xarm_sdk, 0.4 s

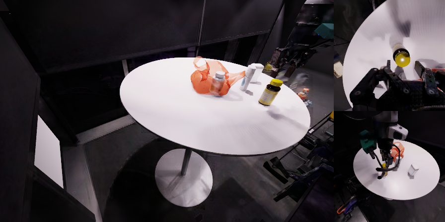R 465 -122 132, 0 0 -100, 40 92 0, 60. Camera 294 520 332, 65 -44 -62, -54 -84 3
arm.set_servo_cartesian([464.7, -122.1, 132.0, 179.9, 0.2, 156.3])
arm.set_gripper_position(583)

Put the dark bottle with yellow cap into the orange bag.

arm.set_servo_cartesian([465.2, -119.5, 131.1, 179.7, 0.2, 156.2])
arm.set_gripper_position(585)
